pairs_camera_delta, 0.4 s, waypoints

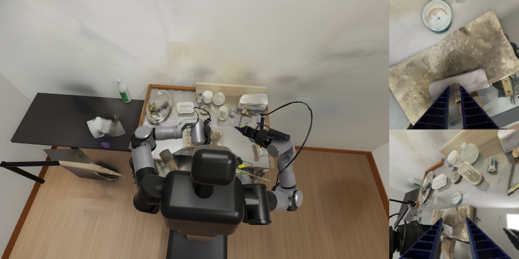R 251 -9 1215, -53 -36 77, 74 25 63, 41. L 49 72 1322, 15 19 97, 89 40 -22, 20. Camera 1240, 1 -49 -87

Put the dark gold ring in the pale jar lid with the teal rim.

R: position x=+0 y=+0 z=+0 rotation rx=-0.1 ry=+0.0 rz=+0.0 grip=-1 | L: position x=-13 y=+0 z=+1 rotation rx=-0.5 ry=-0.3 rz=-0.1 grip=-15
